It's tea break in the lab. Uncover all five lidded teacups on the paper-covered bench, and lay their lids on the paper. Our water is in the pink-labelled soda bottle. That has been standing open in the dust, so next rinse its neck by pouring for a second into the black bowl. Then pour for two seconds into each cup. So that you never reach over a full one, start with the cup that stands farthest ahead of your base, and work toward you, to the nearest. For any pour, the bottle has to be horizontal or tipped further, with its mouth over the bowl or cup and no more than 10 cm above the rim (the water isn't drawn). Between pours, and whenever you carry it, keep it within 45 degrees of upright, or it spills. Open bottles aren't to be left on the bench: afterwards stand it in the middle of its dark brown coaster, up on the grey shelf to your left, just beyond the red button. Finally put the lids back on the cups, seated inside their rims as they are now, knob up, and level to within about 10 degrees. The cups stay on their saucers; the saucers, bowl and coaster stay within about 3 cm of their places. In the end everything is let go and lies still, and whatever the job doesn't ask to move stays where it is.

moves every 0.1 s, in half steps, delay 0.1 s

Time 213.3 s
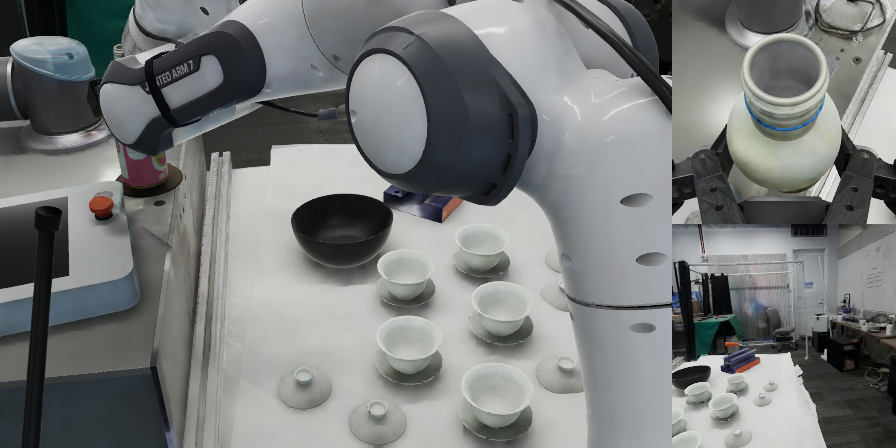C533 R424604486457569557581502558066e523545360

R499514518
R499514518
R499514518
R497514517
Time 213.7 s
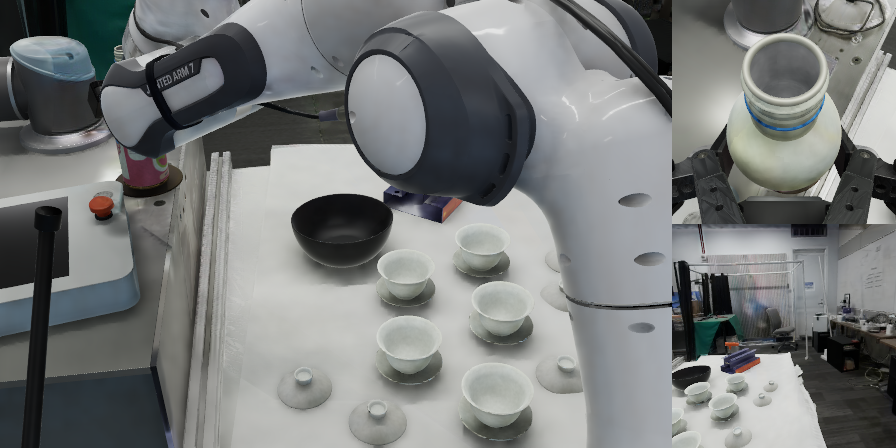C533 R425605486457569558581502558066e523545360

R494510514
R494502511
R494496509
R497496506
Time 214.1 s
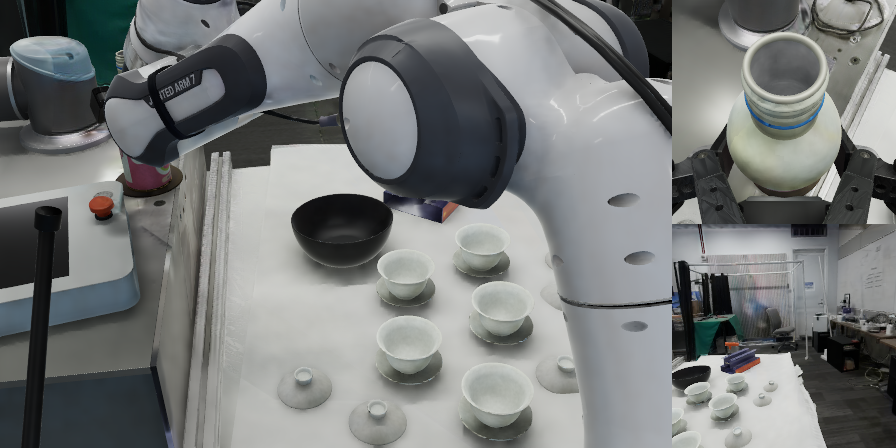C533 R424607488457569559581501558066e522546361

R500496503
hold
hold
hold
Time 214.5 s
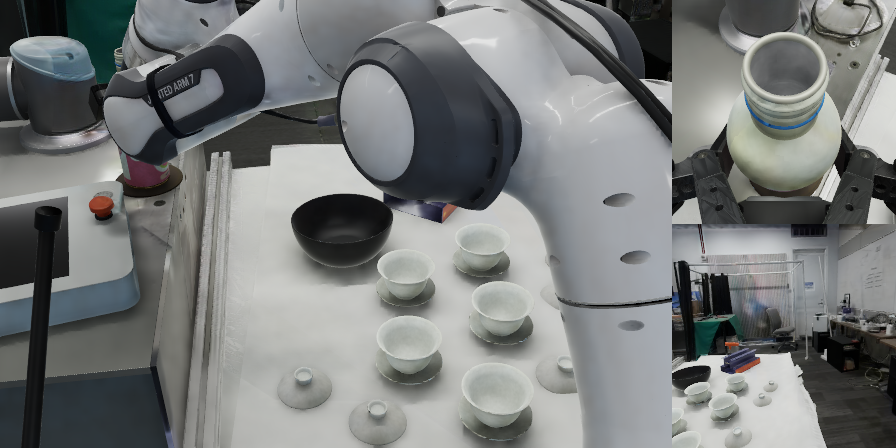C533 R424606488457568559581501558066e522547361

R503502497
R503502497
R503502497
R503502497
R503502497
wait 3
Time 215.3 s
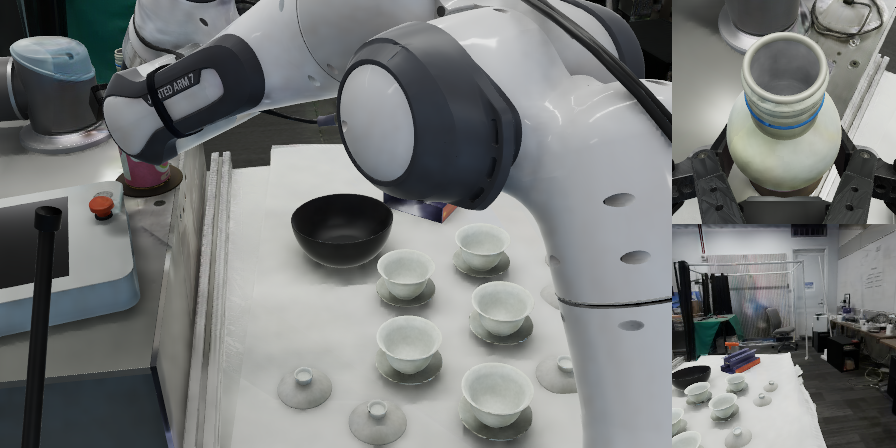C533 R424606488457568559581501558066e522547361

hold
R501498499500500500519
R503498497500500500519
R501496496500500500519
R501496496500500500513
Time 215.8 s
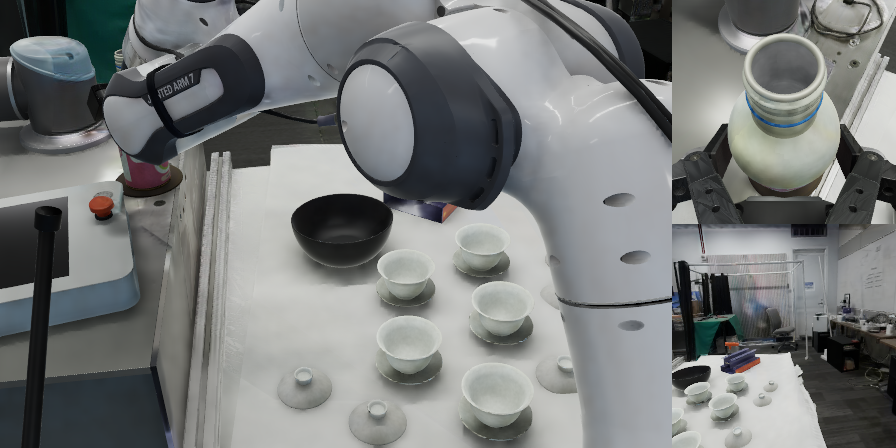C533 R424606488457568559581501558076e522547361

R508490489
R513484482
R524470465
R535460450
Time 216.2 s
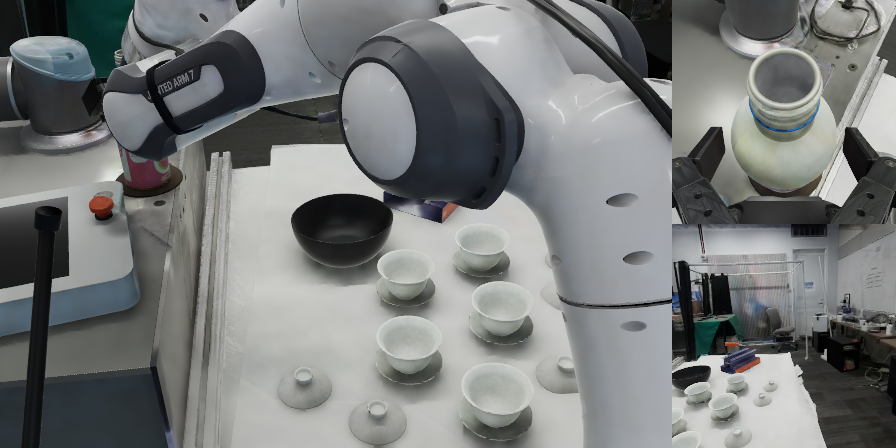C533 R424604488457568560581500558085e523546360

R549476439
R559496435
R569532430492502497500
R575556430489504497500
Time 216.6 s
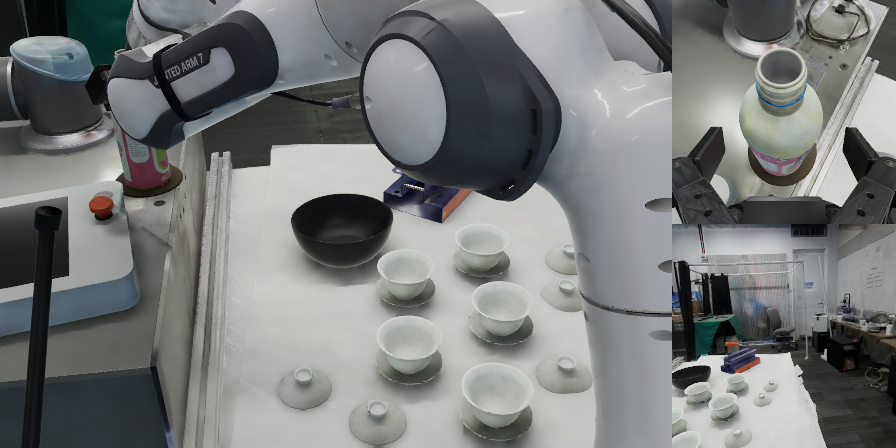C533 R429599484458568560582499558085e526541356

R569564433489506497500
R568570435486508497500
R566570436482510496500
R569570439480512494500
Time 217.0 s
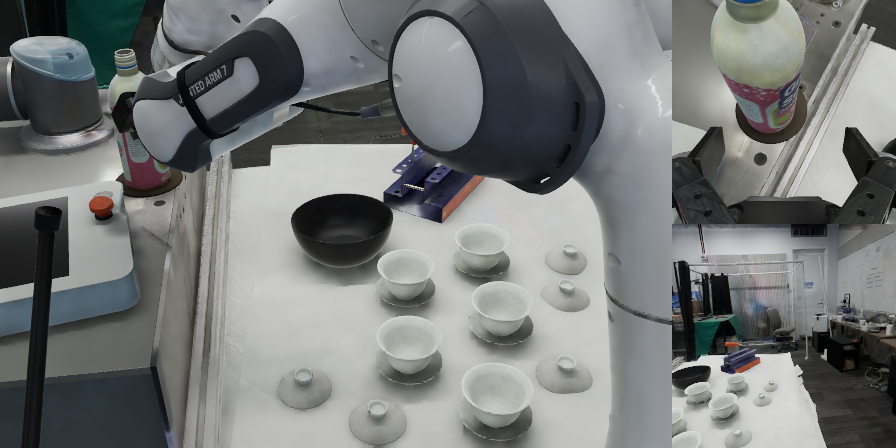C533 R438608477462573557583500555085e530537351

R572572439477514492500
R575574439475514489500
R573574438473514490500
R570572438472514489500
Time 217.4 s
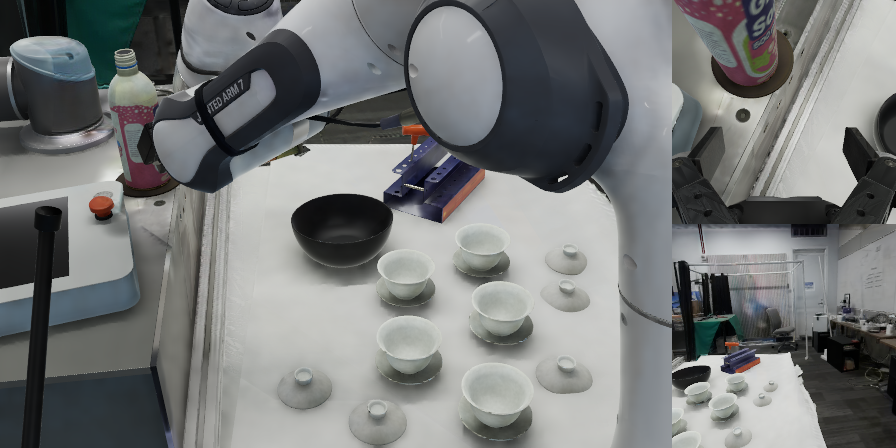C533 R447618471470580551587501549085e532535349

R568572435470516490500
R565572435470516490500
R561572430467514490500
R559572429467514490500
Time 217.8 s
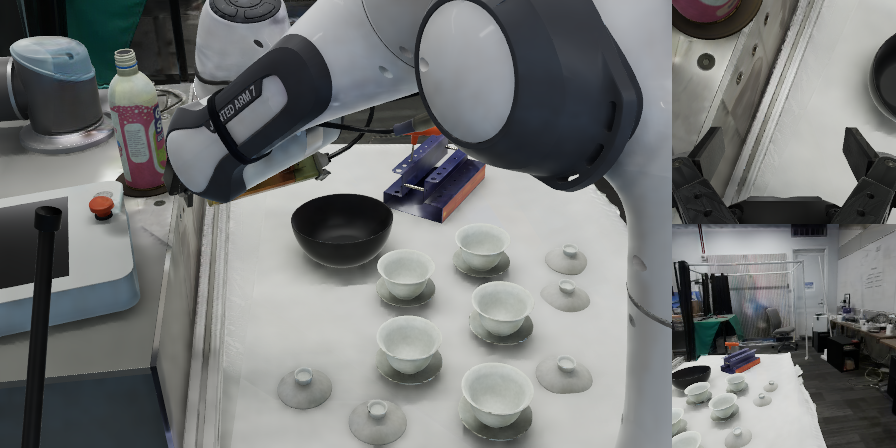C533 R456629464479589541590501543085e533533347

R556570429467512490500
R552570428469512492500
R549572425469510492500
R545572423470510490500
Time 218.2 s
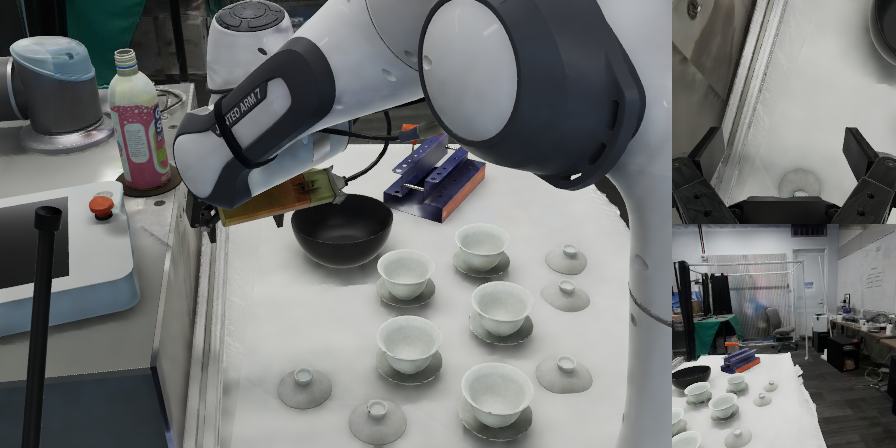C533 R464639456488595528593501537085e533533347

R544572422472508492500
R541574422472508492500
R539576423473508493500
R538578425475506494500
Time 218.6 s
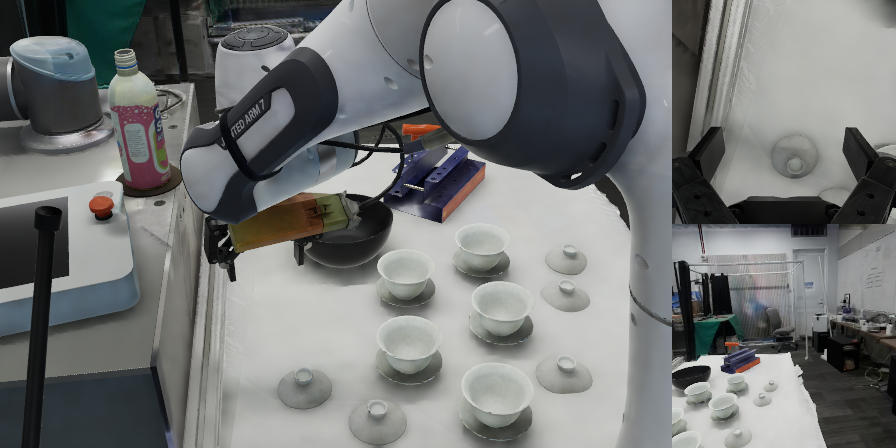C533 R471649446495599515594499533085e533533348

R535580428476506496500
R535580428477506494500
R532578433483504497500
R527572442487504499500
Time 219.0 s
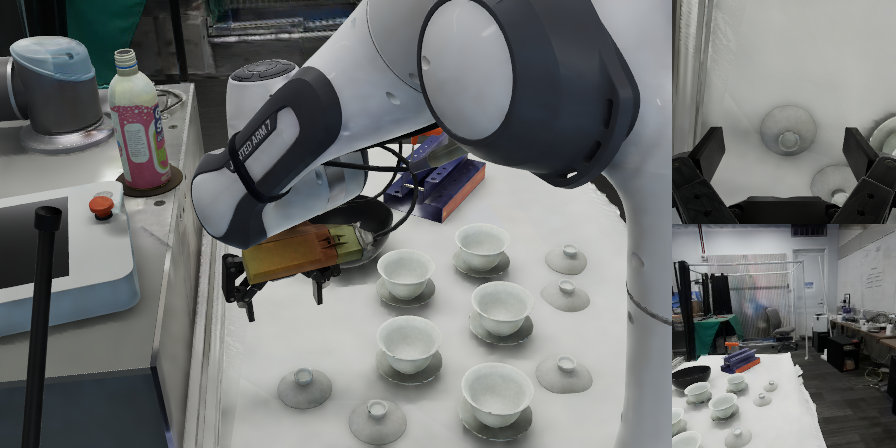C533 R477659437500600505595498531085e533534348

R521564450492504503500
R514554460496504504500
R511546466497502506500
R506534475
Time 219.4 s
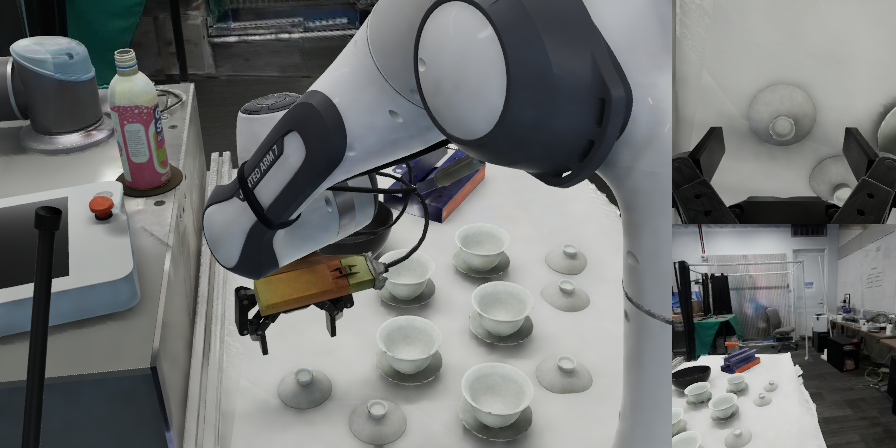C533 R481667431503600501595497531085e533535349

R501530482
R500528486
R499530487
R499534487
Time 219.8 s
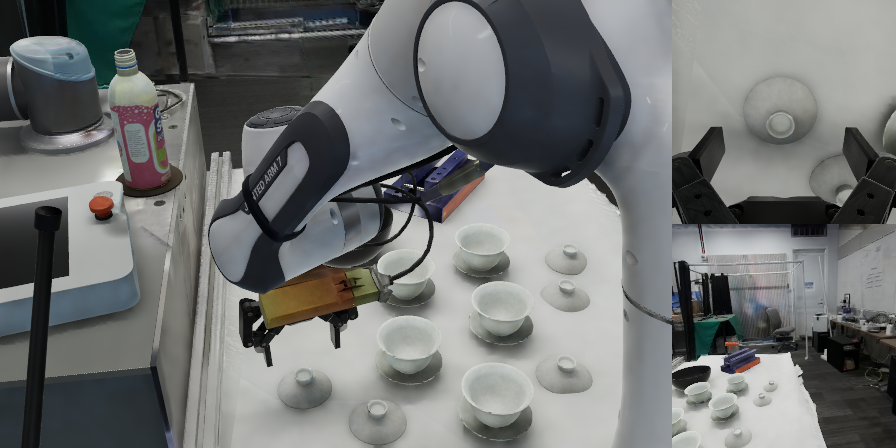C533 R482670429502600500595498531085e533535350

R499534487
R500534489
R500530489
R500522492
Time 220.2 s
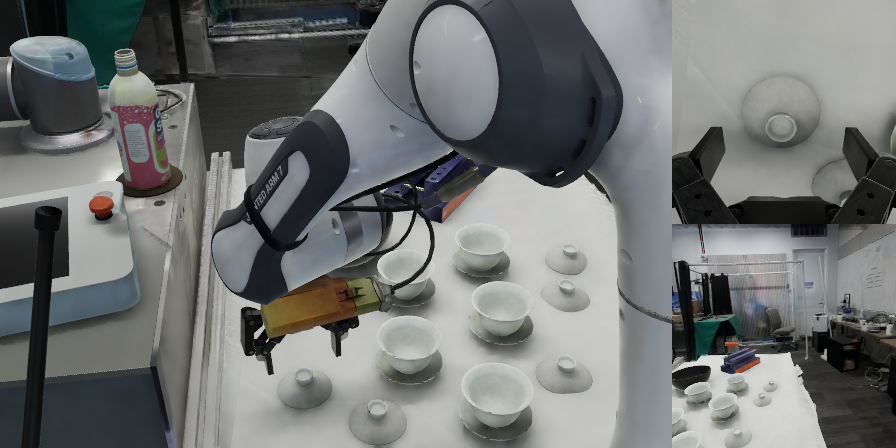C533 R482673429502600500595498531085e533535351

R499518493
R499514493
R499514493
R499514493
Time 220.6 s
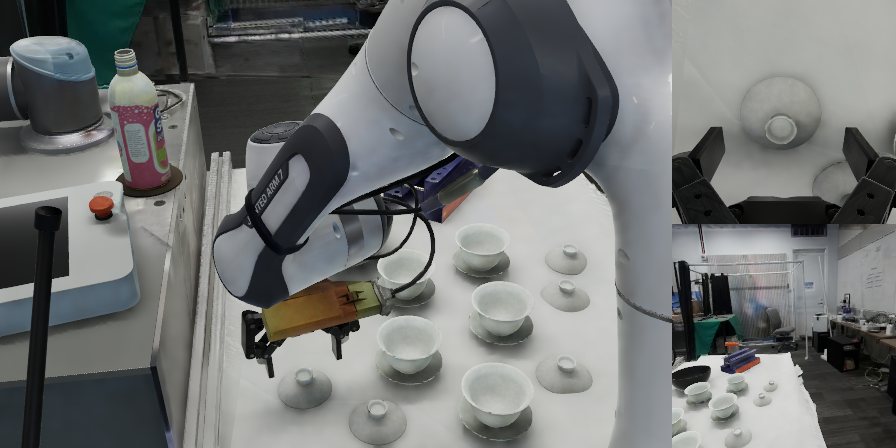C533 R482674428502600500595498531085e532536351

R499512493
R497508494
R496504496
R494500497
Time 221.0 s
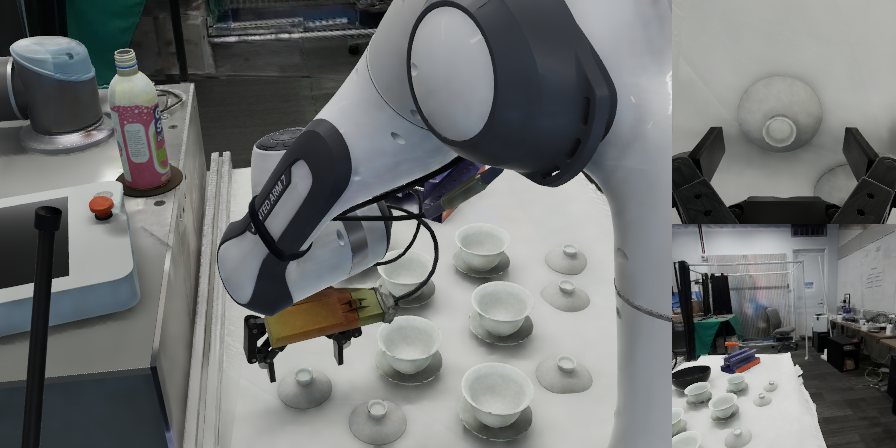C533 R482676428501600500596499530085e532536352

R496498499
hold
hold
hold
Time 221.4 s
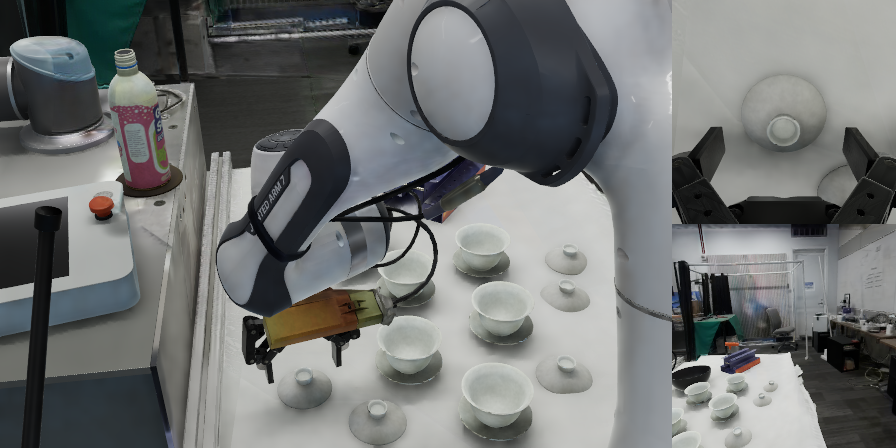C533 R482676428500600500596500530085e533536352

hold
hold
hold
hold
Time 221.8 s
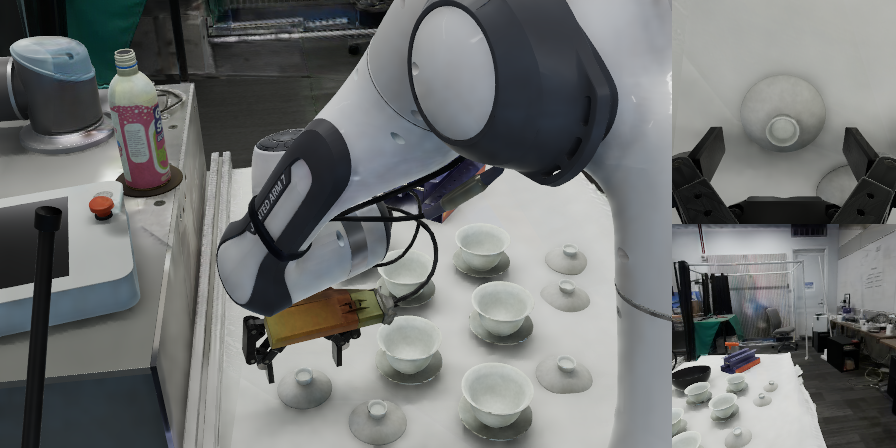C533 R482676428500600500595500530085e533536352

R499498499500500500460
R499498499500500500460
R499498499499500499460
R500498500499500499460
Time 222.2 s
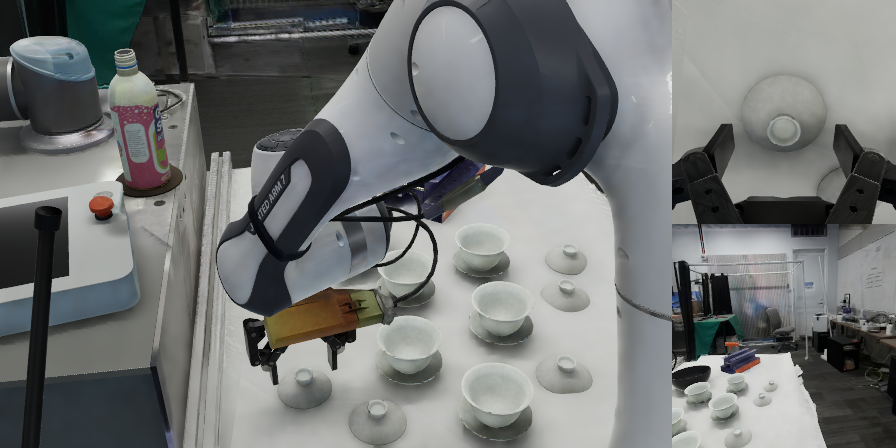C533 R482676427500600500595500530069e533536352

R500498500499502499460
R500498500499502499460
R500498500499502499460
R500498500499500499462
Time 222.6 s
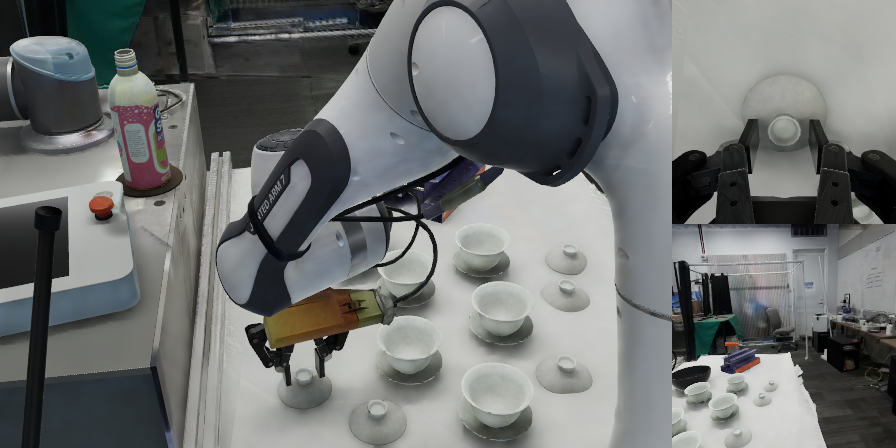C533 R482676427500600500595500530034e533536352

R500498500499500499470
R500498500499500499475
R500498500500500500475
R500500500500500500475
